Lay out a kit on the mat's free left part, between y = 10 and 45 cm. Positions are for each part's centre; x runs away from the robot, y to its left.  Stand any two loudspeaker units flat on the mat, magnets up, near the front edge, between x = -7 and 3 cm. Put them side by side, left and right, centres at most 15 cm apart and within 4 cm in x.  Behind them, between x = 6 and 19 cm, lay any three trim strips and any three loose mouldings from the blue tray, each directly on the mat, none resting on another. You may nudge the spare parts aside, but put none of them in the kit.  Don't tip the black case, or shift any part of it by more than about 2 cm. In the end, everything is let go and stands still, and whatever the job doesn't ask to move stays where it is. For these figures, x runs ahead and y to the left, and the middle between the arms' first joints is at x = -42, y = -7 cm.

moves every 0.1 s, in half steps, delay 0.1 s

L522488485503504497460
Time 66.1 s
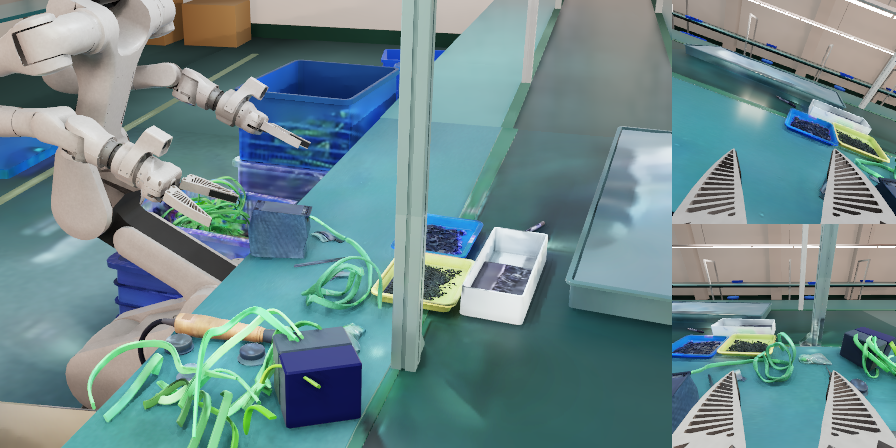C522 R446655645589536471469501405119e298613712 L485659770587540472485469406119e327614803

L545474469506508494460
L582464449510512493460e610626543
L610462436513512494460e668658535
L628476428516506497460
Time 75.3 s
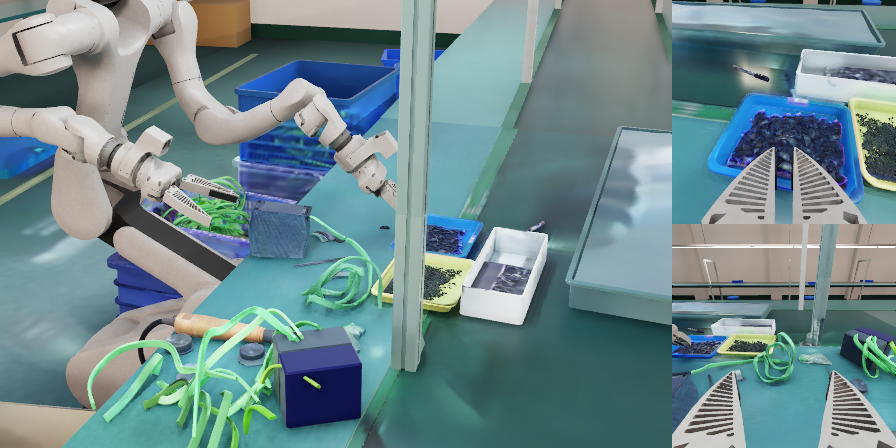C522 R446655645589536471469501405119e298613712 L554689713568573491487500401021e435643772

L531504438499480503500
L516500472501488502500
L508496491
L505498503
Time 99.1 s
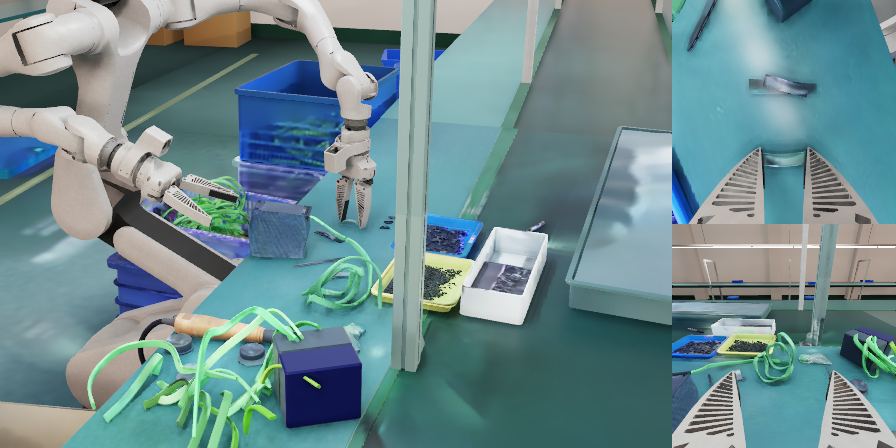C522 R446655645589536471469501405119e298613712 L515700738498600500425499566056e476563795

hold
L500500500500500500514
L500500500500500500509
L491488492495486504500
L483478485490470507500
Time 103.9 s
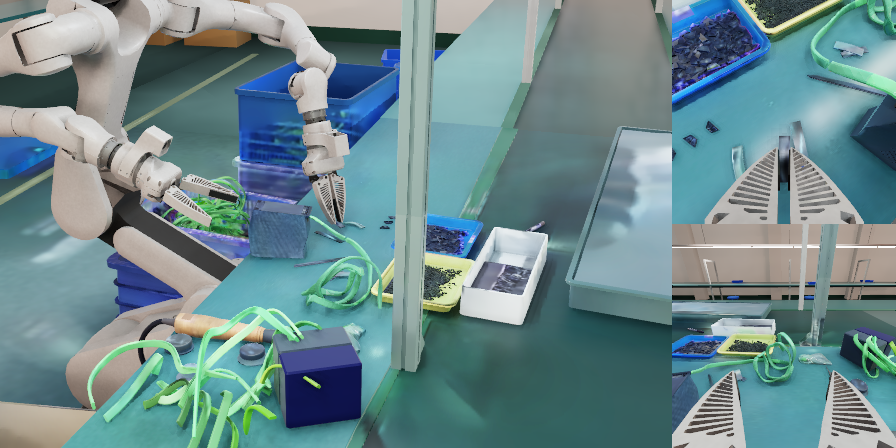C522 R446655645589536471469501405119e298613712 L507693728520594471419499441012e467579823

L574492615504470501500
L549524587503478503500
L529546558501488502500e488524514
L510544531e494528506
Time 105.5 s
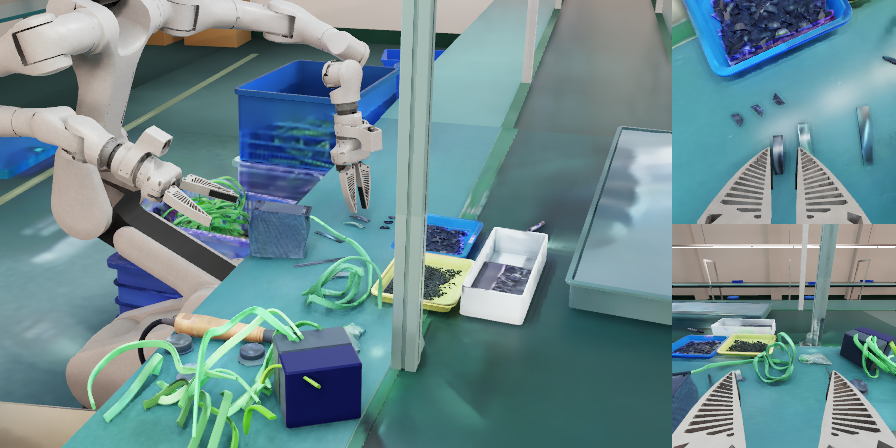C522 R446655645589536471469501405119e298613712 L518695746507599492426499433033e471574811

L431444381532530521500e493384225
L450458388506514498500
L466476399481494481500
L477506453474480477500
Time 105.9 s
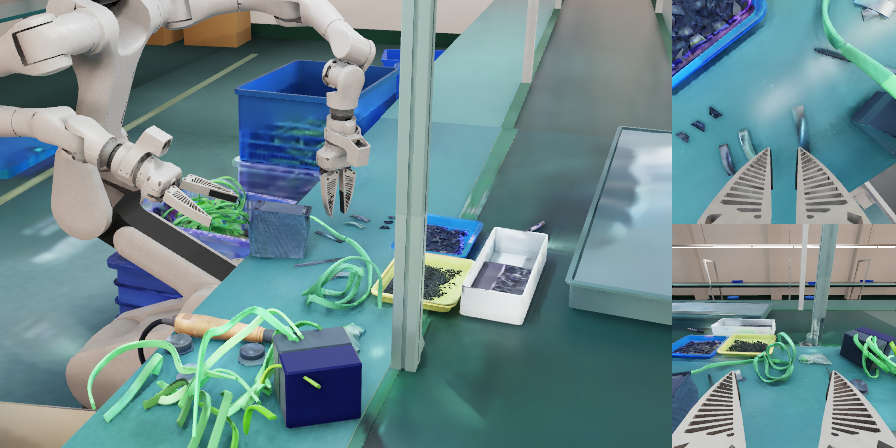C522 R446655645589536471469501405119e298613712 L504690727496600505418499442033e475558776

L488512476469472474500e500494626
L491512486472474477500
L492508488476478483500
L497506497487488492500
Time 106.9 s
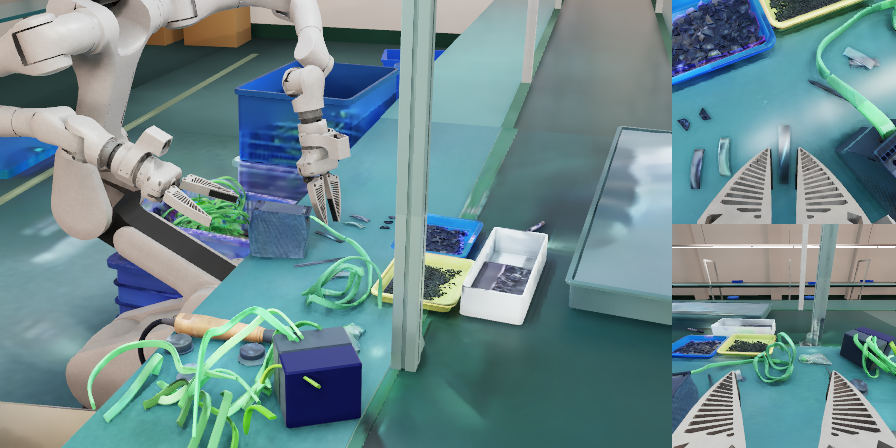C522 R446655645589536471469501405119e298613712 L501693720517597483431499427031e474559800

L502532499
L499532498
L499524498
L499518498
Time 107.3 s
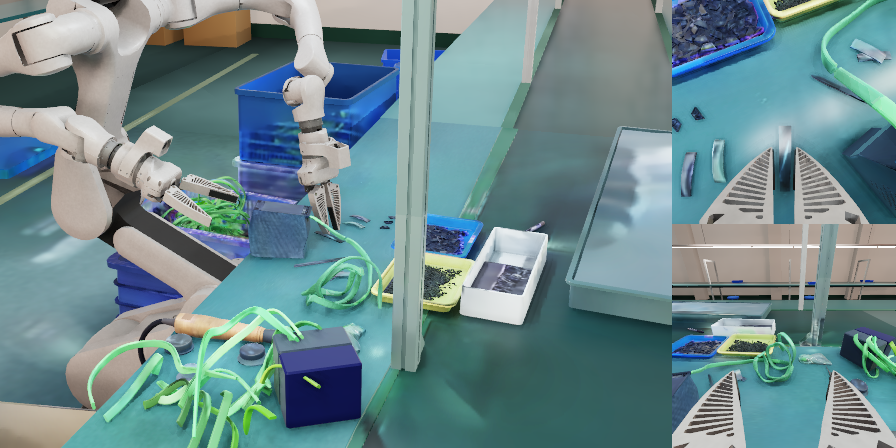C522 R446655645589536471469501405119e298613712 L502698720517597484431500427026e475562798

L501512497
L499510498
L500508500
L500506500
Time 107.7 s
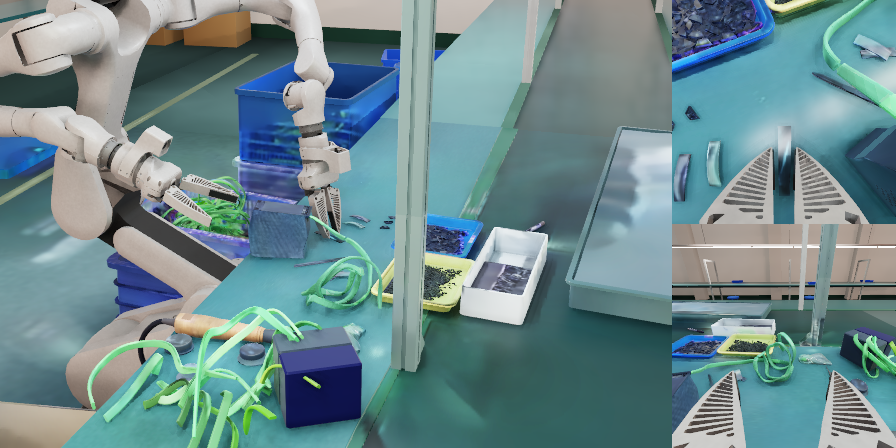C522 R446655645589536471469501405119e298613712 L502701720517597484431500427026e476563797

hold
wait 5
L502502499498502501485
L502502499500502500485
L499502503500500500494
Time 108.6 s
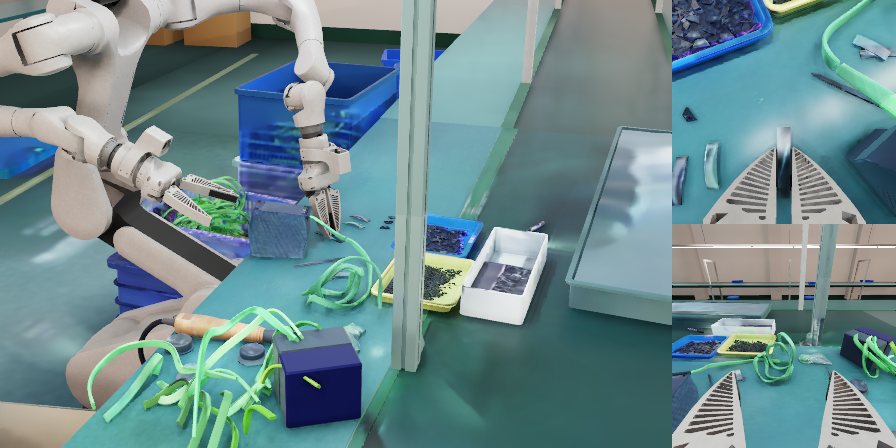C522 R446655645589536471469501405119e298613712 L502701720517597483431500428016e476564797

L496502501
L496500501
hold
L497500499500500500507
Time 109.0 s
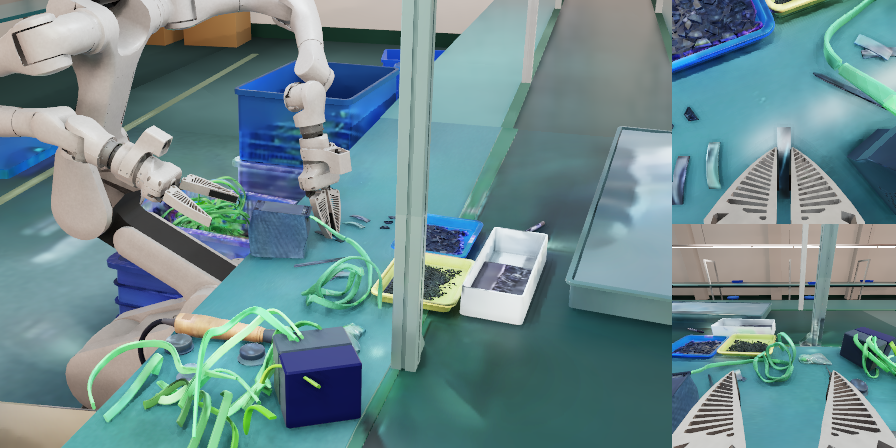C522 R446655645589536471469501405119e298613712 L502701720517597483431500428015e475563798

hold
L509484516
L520466531500502500500
L545454563500506500500
L561452588499510498500
L575462606501500497500
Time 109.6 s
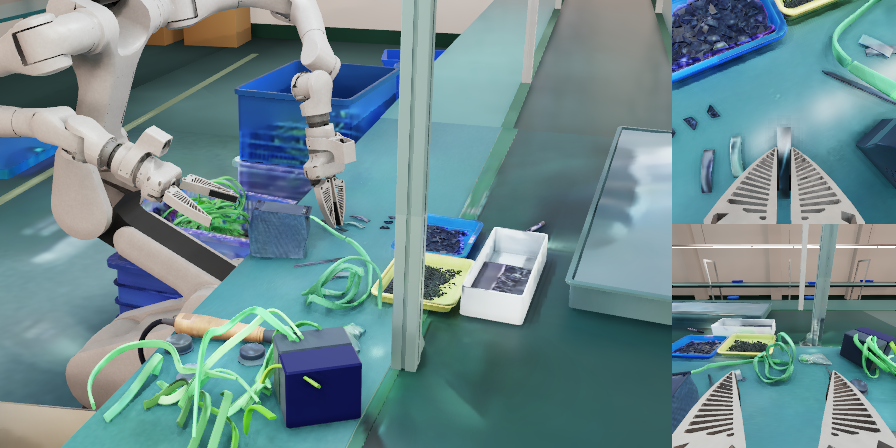C522 R446655645589536471469501405119e298613712 L506696729515597482428499431015e473560804

L580472609499490498500
L578490608499490498500e475516567
L572506607e479526555
L540540588
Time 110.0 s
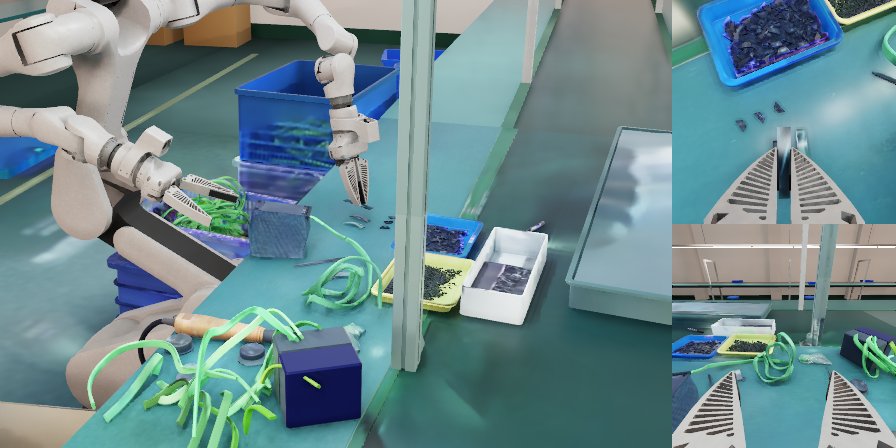C522 R446655645589536471469501405119e298613712 L522691749517597482429500429015e469558817

L528550554
L514540525
L507526510
L507512502
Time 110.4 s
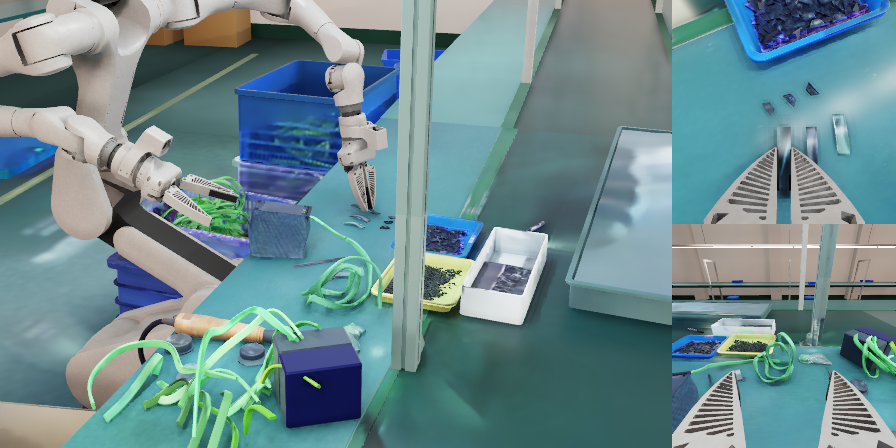C522 R446655645589536471469501405119e298613712 L526699759516597483430499428015e468563820

L506504500
L508498498
L508498500
L508498500
L508498500
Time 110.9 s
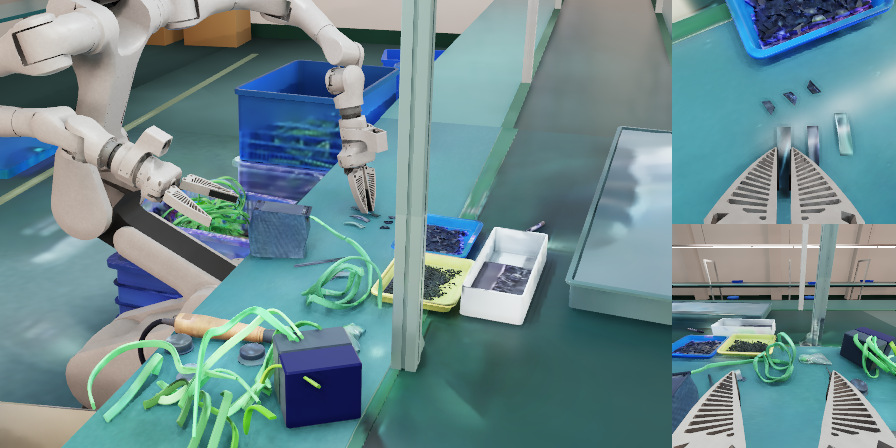C522 R446655645589536471469501405119e298613712 L526701759516597483430499428015e468563819

L506498498
hold
hold
hold
R507504475501510502460 L502498499500502500514
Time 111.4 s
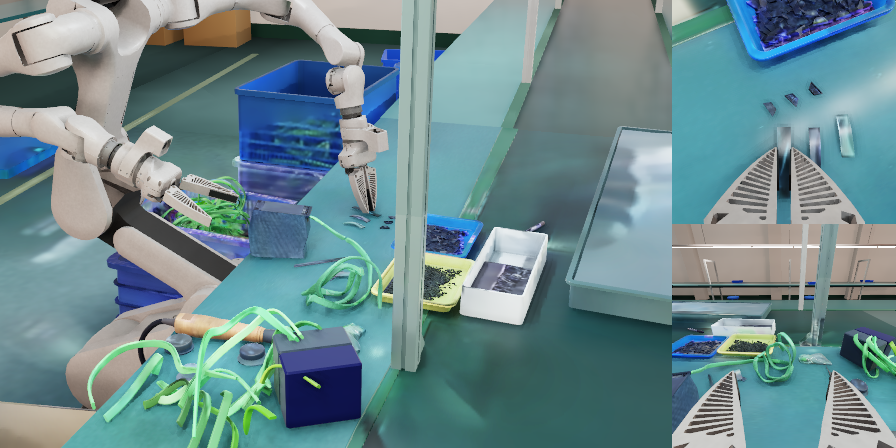C522 R446655645589536471469501405119e299614712 L526701759516597483431499428015e468563819

R513508450501518504460 L500498500500502500512
R528508416501530504460 L508476512500504500507
R539508391504538505483 L517454526500508500500
R556508384504536505494 L531430557503522501500
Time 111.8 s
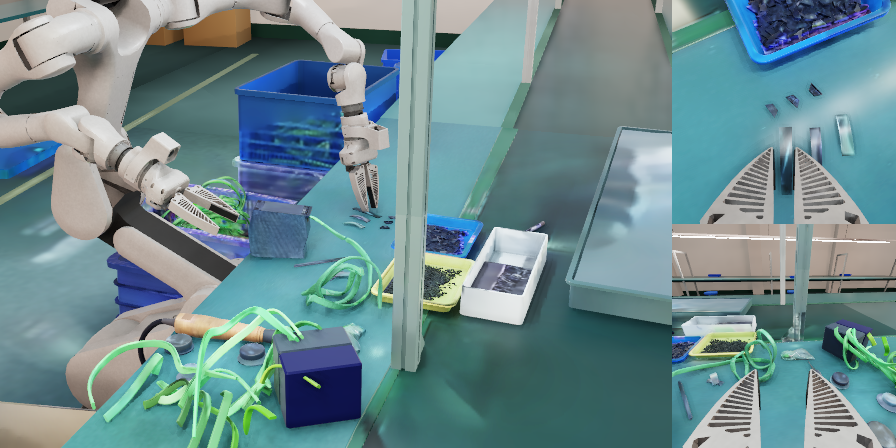C522 R449659632581541458454500411060e310626712 L527698761516597483428499430025e467562821

R566508385506530506500e687630447 L538416580503534501500
R568524390509528510500e704604436 L543410589492520494500
R571534398512528511500 L548410586482502489500
R550554405517538514500 L534432567476496484500
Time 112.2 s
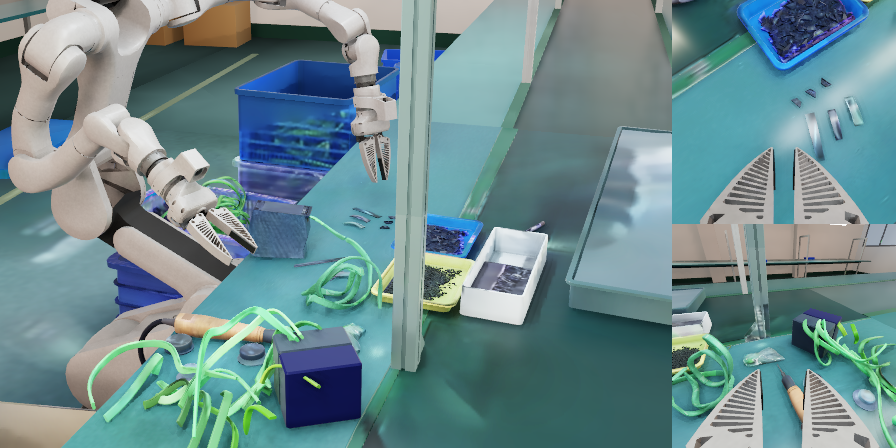C522 R459665609566550444435499424057e346648704 L535682776515596478418500443025e460556829

R529570405519546515500 L518450551475496481500e415528590
R517580419523550514500 L502476527484498490500
R509584430524550511500 L495498510494498500500
R513562454521538506500e618460490
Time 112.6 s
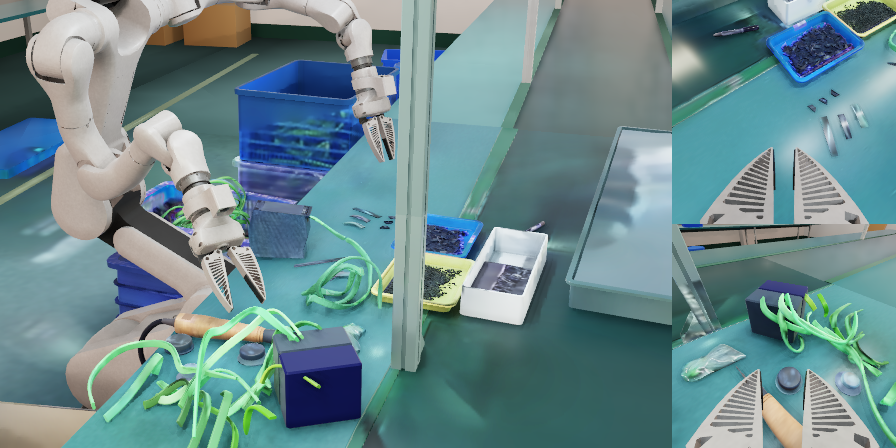C522 R461682589537565433413498451057e382648703 L539674785524591467419500442025e448558842

R518538469515526502500e579470479
R510516480506514500500
R513500496
R504498501
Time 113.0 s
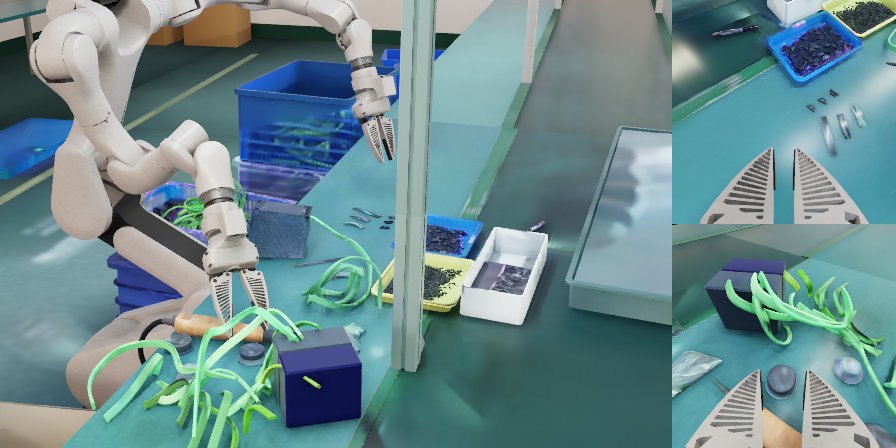C522 R462689583524572435406500465057e397642701 L539674785524591466419500442025e448558842

hold
hold
R502514493
R507528487
R506536486
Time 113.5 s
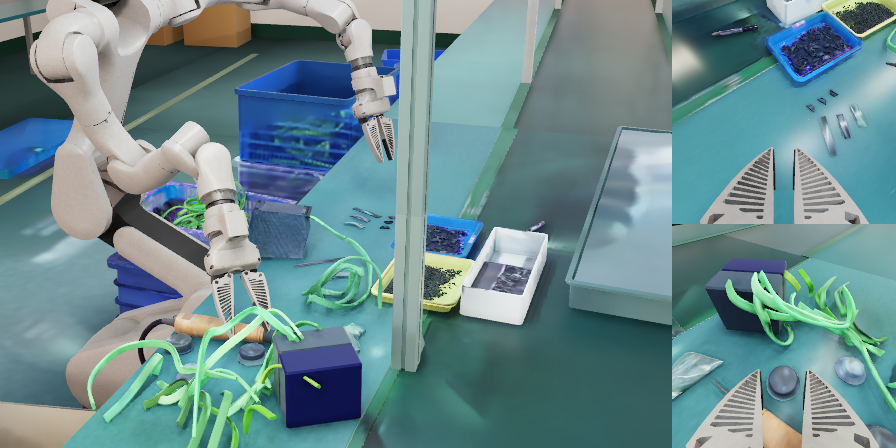C522 R463691583524572434406500466057e397643700 L539674785524591466419499442025e448558842

R505536488e479520473
R501528491e477520474
R491520486
R498512494
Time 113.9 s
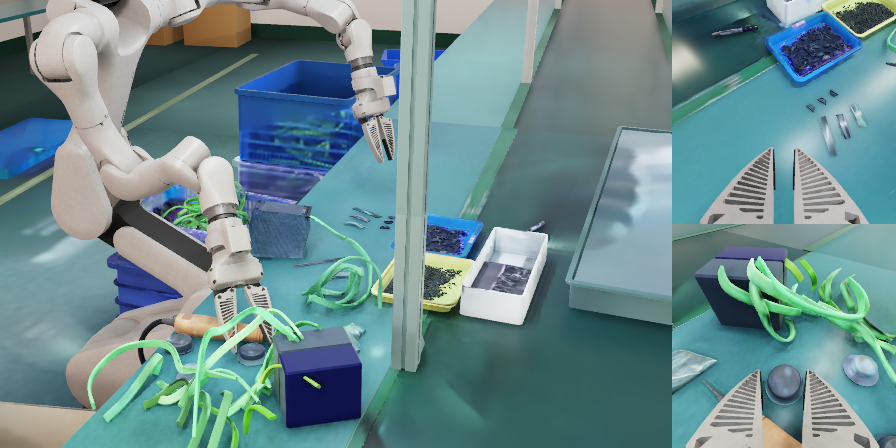C522 R464697580524572435406501466057e395645697 L539674785524591466419499442025e448558842

R500506500
hold
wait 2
R503502501500500500495
R503502501500500500495
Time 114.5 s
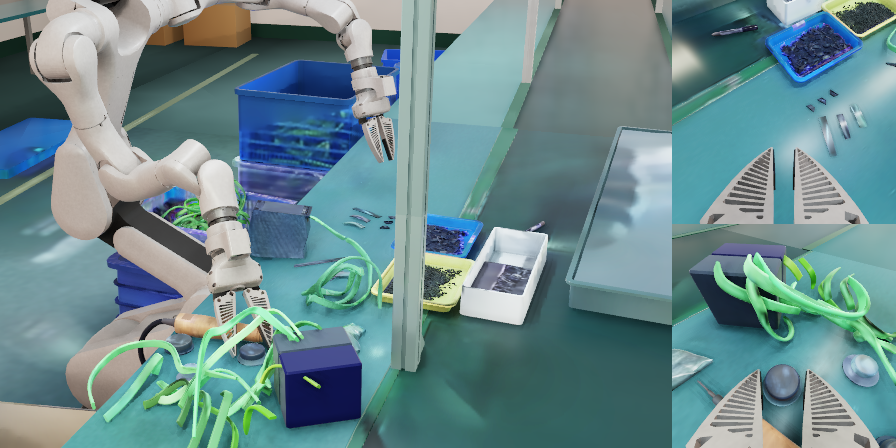C522 R464698580524572434406500466056e394646696 L539674785524591466419499442025e448558842

R500500500500500500490
R500500500500500500490e496504493
R500500500500500500490e496504493
R495500497499500503490
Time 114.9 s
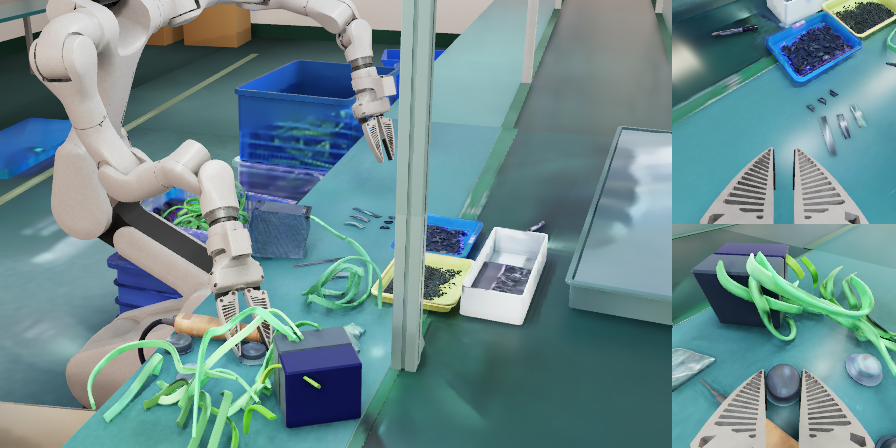C522 R464698580525572435406501465046e394646696 L539674785524591466419499442025e448558842

R497500499500500500495
R500500500500500500495
R500500500500500500495
R503470495500494500505
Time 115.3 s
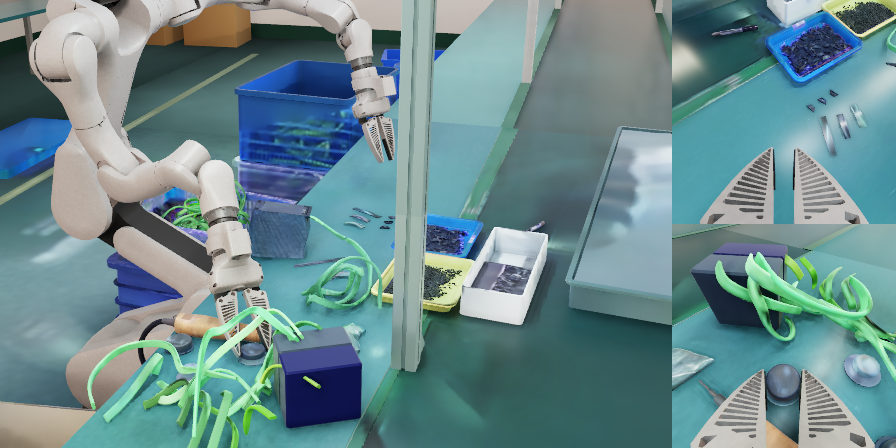C522 R464698580524572434406500465045e394646695 L539674785524591466419499442025e448558842

R506440494500488500500
R520420517495482497500
R534420548490478495500
R541436590487474492500
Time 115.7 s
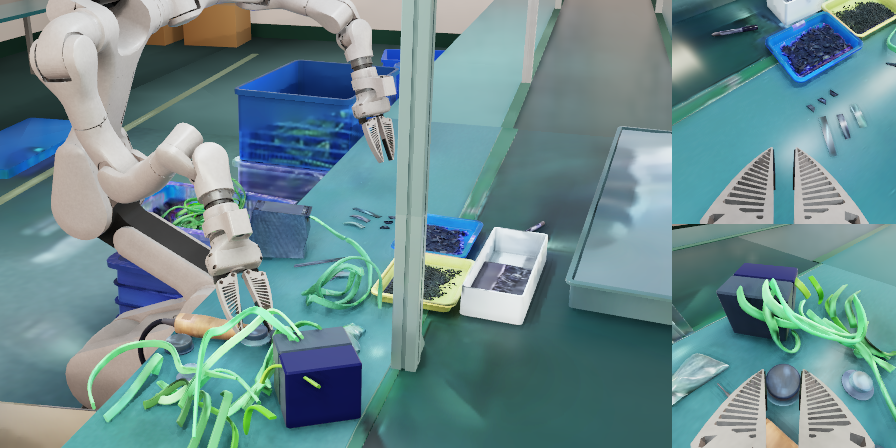C522 R467686583531570435410500457045e392647694 L539674785524591466419499442025e448558842

R542450613484472488500
R538460622484472488500e384524532
R533464619484472490500e386520517
R532466616484470490500
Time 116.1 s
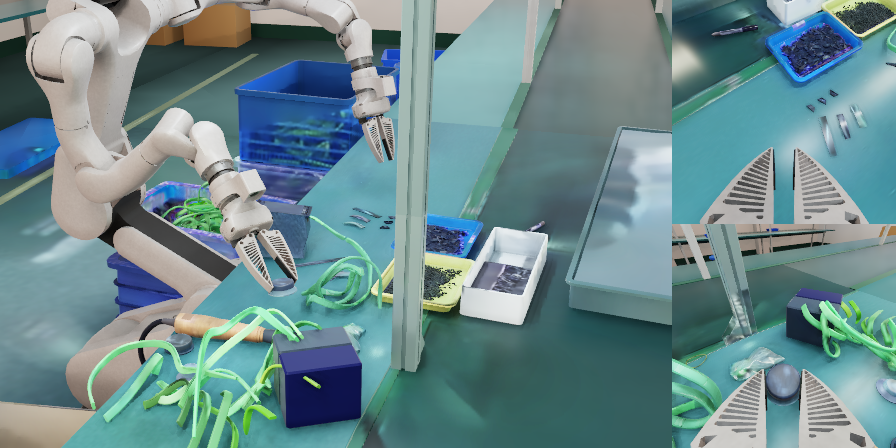C522 R478674607550559437421501438045e376650701 L539674785524591466419499442025e448558842

R535468619487466492500
R537476623491460492500
R540478626494456494500
R541484630496452495500
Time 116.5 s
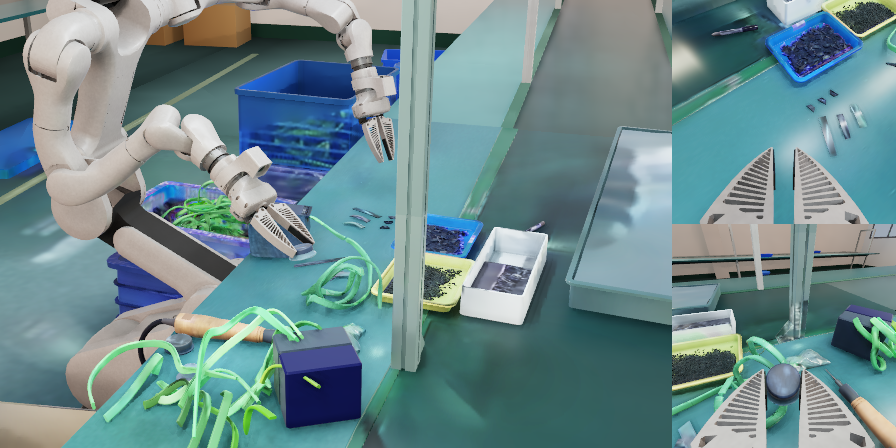C522 R487668633570551449441501420045e358652699 L539674785524591466419499442025e448558842

R541488632497448497500
R540494632497446499500
R540496634498444501500
R538498635499442503500
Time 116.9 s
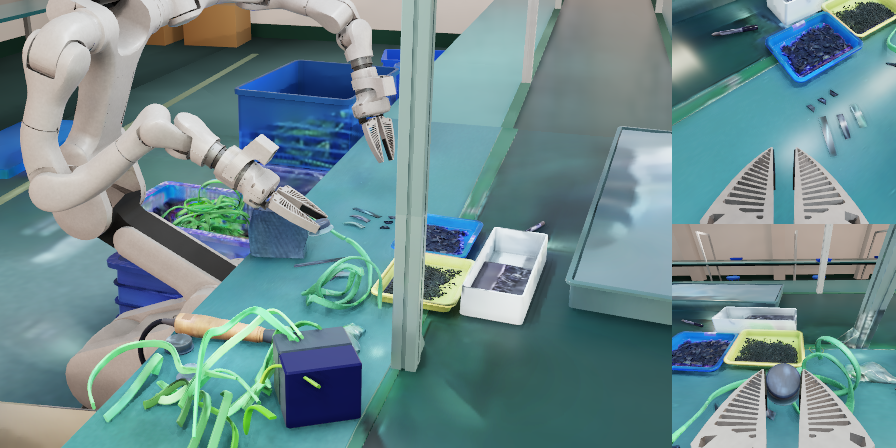C522 R495667661585549479475501403045e352654687 L539674785524591466419499442025e448558842

R538500635497440503500
R531506633497440505500
R526510630495442506500
R520514630494442506500e577478398
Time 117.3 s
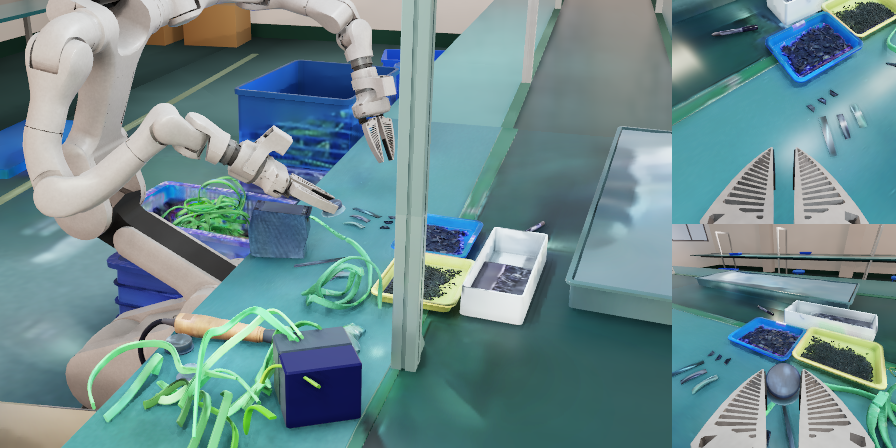C522 R502669695583552521523502403045e362653667 L539674785524591466419499442025e448558842

R517514627494444506500e589470403
R511514616492446507500
R506514620492448507500
R497518618491450505500
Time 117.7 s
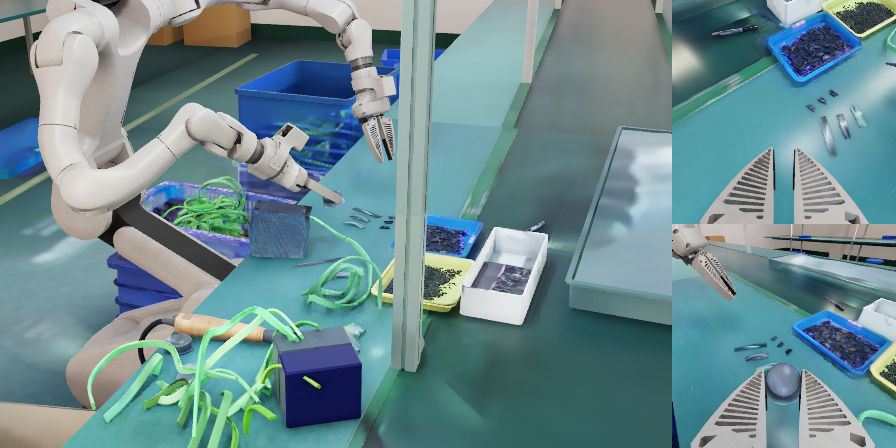C522 R501675721566558547557502418045e377649654 L539674785524591466419499442025e448558842

R494520615489452504500
R488522615489454504500
R487520619489454504500
R485522618489456504500
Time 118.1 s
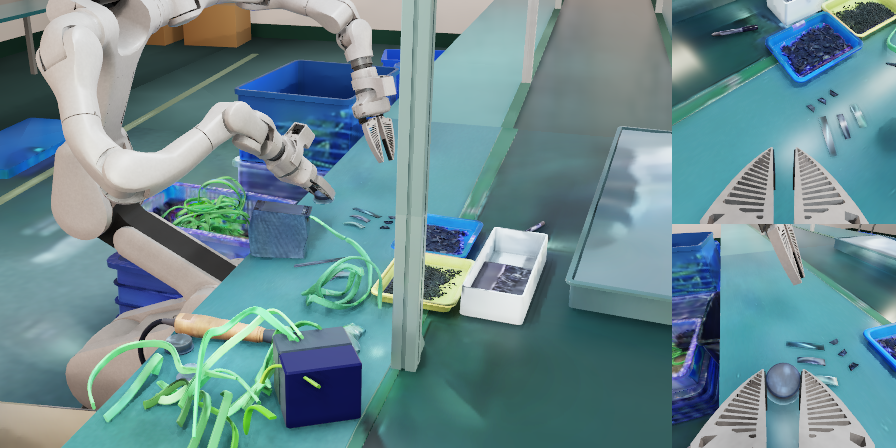C522 R495683747542566562582501443045e396641651 L539674785524591466419499442025e448558842

R489520617488456502500
R496532587492470500500
R509542554497486497500
R504540526
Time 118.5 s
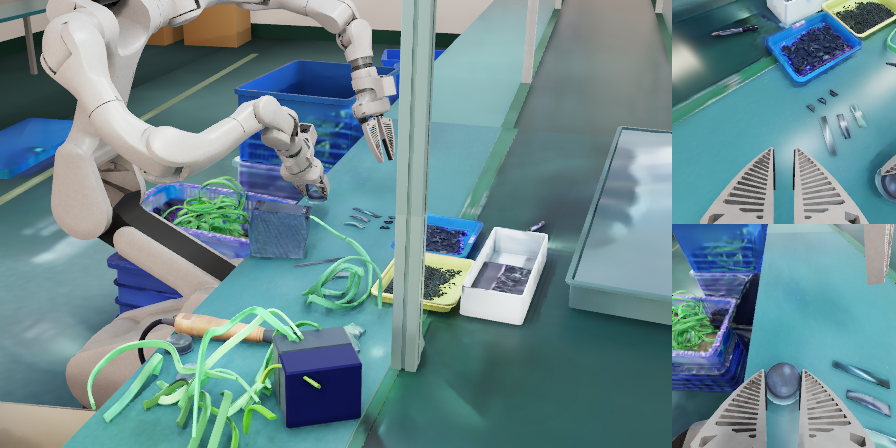C522 R492692767524572566594500466045e411635659 L539674785524591466419499442025e448558842

R500526513
R500514506
R497506505
hold
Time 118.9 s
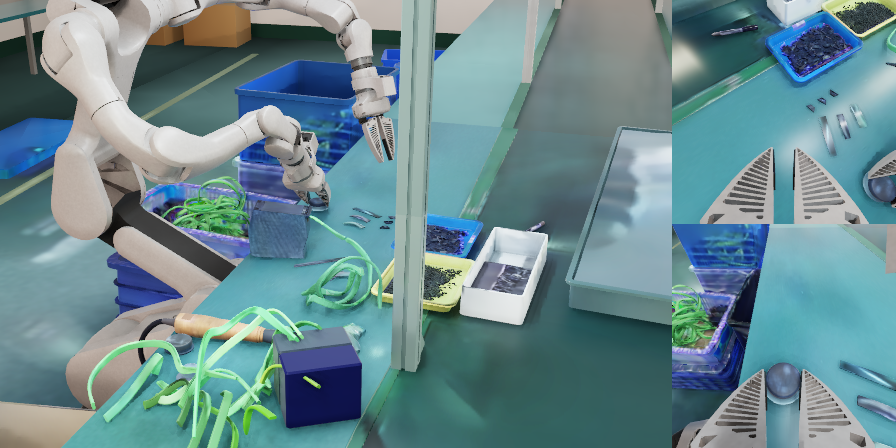C522 R493697769523572566594500467045e411636661 L539674785524591466419499442025e448558842

hold
hold
R499500503500498500514
R498498501500498500513
R498474486498498501508
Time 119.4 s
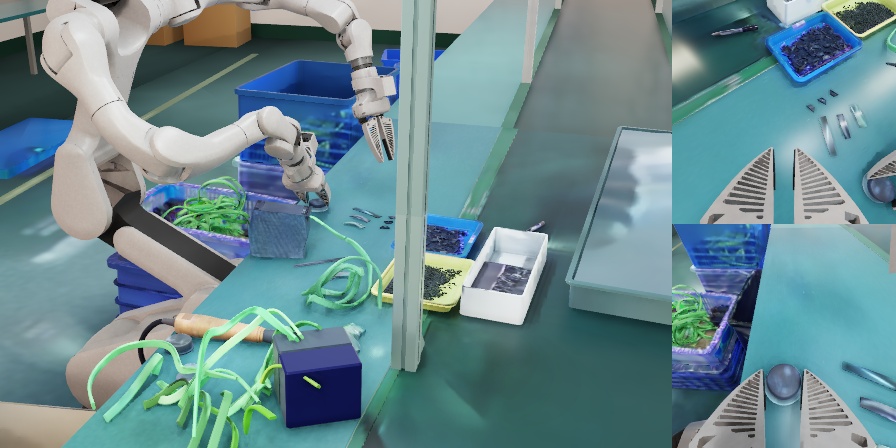C522 R492697769523572566595500468053e411636661 L539674785524591466419499442025e448558842

R493450473
R492432433496488501500
R488428401494478502500
R499424379495476497500
